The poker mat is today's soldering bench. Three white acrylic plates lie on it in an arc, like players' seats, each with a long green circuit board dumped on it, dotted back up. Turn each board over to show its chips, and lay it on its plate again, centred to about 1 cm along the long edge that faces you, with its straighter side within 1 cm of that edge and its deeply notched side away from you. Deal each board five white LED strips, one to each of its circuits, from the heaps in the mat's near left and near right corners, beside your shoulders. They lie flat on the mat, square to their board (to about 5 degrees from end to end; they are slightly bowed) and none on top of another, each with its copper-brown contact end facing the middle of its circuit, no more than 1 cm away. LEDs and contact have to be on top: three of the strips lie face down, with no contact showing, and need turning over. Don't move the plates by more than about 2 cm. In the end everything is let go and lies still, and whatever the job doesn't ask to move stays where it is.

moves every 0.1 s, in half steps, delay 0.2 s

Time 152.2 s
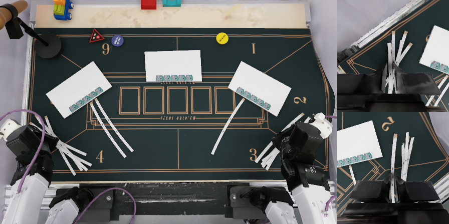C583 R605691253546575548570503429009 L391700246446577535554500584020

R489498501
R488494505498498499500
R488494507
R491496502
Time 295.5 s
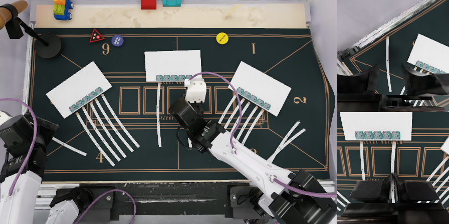C583 R522697278497576565600504501008 L393689252447577534551497586065

R512530508498504491500 L486494485495492503500
R515536506496504491500 L487494486497492503500
R515532506496504491500 L487494486497492503500
R515526506498504493500 L489496486497494503500
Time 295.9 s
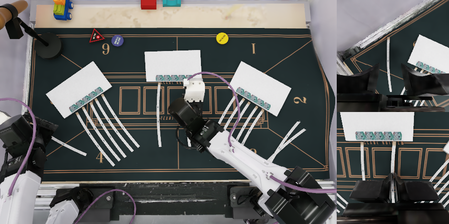C583 R521698279497576565600504501008 L392689252446577534550498586065

R515522506498504493500 L494496492
R513520506498504493500 L497494497
R515520506498504493500 L498496499
R515520506498504493500
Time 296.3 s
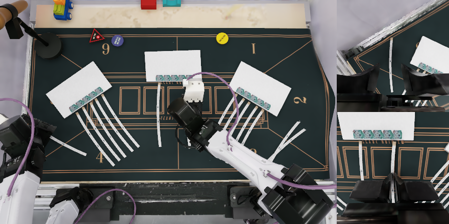C583 R521699279497576565600503501008 L391688250444577531548500588065

R513518506498504493500
R509510505
R505500506
R502494507
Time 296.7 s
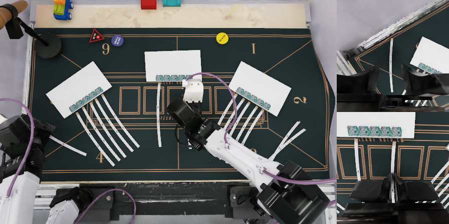C583 R522702279499577563600500501008 L390688250444577531548500588065

R501494504
R501496504
hold
hold
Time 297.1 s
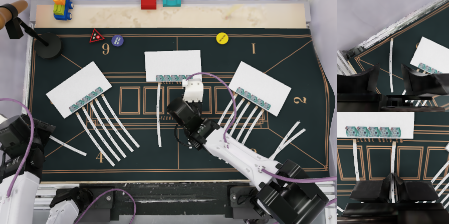C583 R522702279500577564600500500008 L390688250444577531548500588065

hold
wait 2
R500498500 L498502506504502501494
R501498504499502502500 L496504513506504502494
R502498509 L494516515510506503488
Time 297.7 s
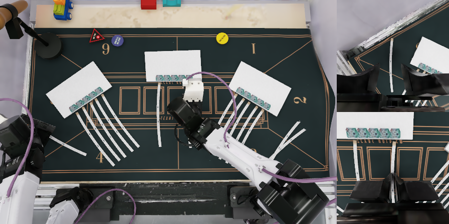C583 R522702280500577564600500500008 L390688250444577531548500588065

R504498509501502502500 L494530513510506503488
R503500505 L499550504506508502488
L502562499502508499488
R496502499 L505564497497506497488
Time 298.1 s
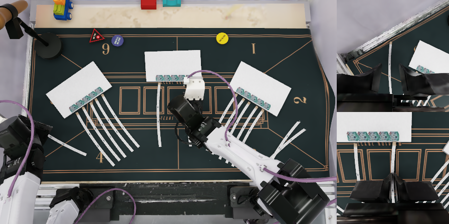C583 R523701281501576565600500499008 L388688252442573535548497588050

R496502499 L506564495493504494488
R496502499 L507552498493504494489
L508544494493504494493
L509534492495504494500
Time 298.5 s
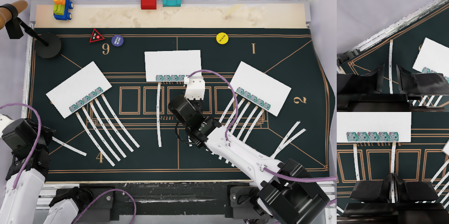C583 R523701281501576565600500498008 L388696251442574534549498587034

L509530492497504495500
L511532491495504494500
R501504498 L513534491495504494500
R501504498 L514534489493504494500
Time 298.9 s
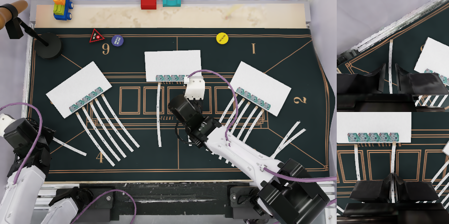C583 R522701282500576565600501498008 L388698252443575534549498587030

R501504496 L514532489495504494500
R501504496 L514530487495504494500
R501504496 L515530486493504494500
R503504497 L514528487493504494500
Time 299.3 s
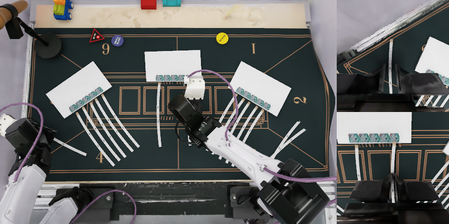C583 R522701282500576565600501498008 L388699252443575534549498587030

R501504496 L514526487493504494500
R501504496 L514524489493504494494
R501504496 L514524489495504494494
R503504497 L514524489495504494488
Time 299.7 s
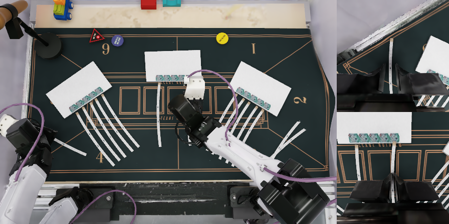C583 R522701282500576565600501498008 L388700251443575533549499587029

R503504497 L512522489495502496488
R503504497 L508512494497502497488
R503504497 L505506497498500499491
L506506495498500499493
